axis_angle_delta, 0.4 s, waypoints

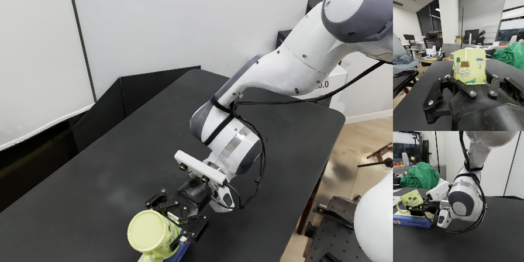R 450 70 113, 10 99 -8, 99 -10 0, 85. Camera 147 381 751, 42 -66 -63, -85 -53 0

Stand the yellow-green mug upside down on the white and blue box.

position: 0.0 -0.6 -2.8; rotation: -0.95 0.32 -0.07 0.5; gripper: 4.5
